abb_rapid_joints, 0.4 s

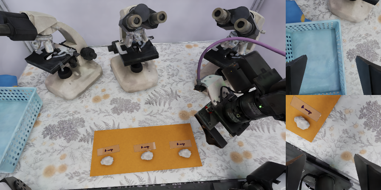R joints 26 54 46 -60 -4 -10, 154 -224 129, 31 22 -93, 59 -81 1, 87. L joints 40 68 68 -52 39 37, 267 426 246, 77 -13 -62, -17 -99 0, 86. Camera -47 -2 571, 61 -2 -79, -5 -100 -1
T_ROB_R: MoveAbsJ [25.6,54.4,45.6,-60.1,-3.7,-9.5], vmax, fine, tool0;
T_ROB_R: g_MoveTo 86.8;
T_ROB_L: MoveAbsJ [40.5,67.8,68.1,-51.7,38.9,36.5], vmax, fine, tool0;
T_ROB_L: g_MoveTo 86.1;

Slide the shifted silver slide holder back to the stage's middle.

Stop;
